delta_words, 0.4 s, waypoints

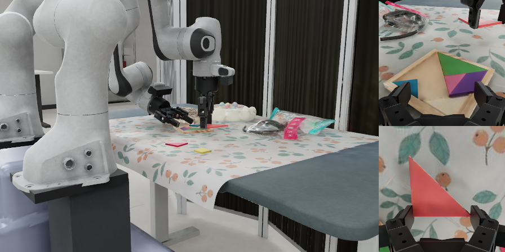R 54 228 1221, -1 100 0, -26 0 -97, 67. L -20 258 1404, 74 37 -57, -61 0 -79, 77. Camera 280, 0 19 98, 100 0 0

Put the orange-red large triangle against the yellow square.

R right 1 down 2 near 55 cw 40 close 10 L left 3 down 12 away 1 tipaway 1 tipleft 1
